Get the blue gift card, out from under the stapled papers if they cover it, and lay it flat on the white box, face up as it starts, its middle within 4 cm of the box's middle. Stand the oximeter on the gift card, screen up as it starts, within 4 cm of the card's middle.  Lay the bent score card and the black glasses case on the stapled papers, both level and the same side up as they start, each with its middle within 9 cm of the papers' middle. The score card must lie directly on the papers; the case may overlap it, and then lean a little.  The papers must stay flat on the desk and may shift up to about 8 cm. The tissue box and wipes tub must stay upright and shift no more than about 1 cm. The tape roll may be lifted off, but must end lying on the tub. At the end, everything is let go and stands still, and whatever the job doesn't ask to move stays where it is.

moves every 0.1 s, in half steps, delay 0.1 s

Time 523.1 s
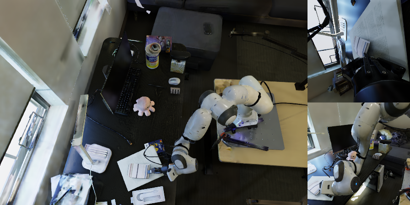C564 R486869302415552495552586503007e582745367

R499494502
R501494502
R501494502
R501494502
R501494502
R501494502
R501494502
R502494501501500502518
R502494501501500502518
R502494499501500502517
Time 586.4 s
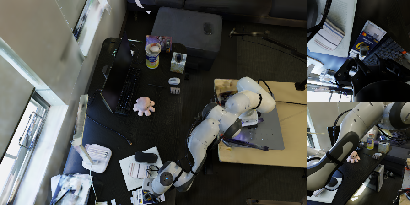C564 R489852265471594482558502418060e588753353

R520474523
R516494518
R510504514
R507506508
R502504506
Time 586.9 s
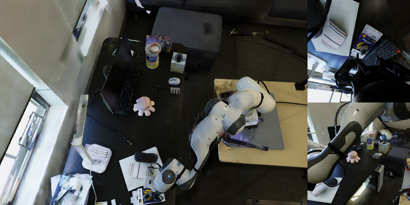C564 R491849267472595483558502418060e589745355

hold
hold
hold
hold
hold
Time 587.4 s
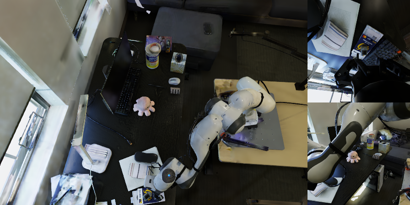C564 R491849268472594483557502418060e589745355

hold
hold
hold
hold
hold
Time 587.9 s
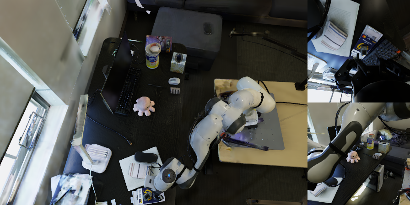C564 R491849268472594482557502418060e589745355

hold
hold
hold
hold
hold
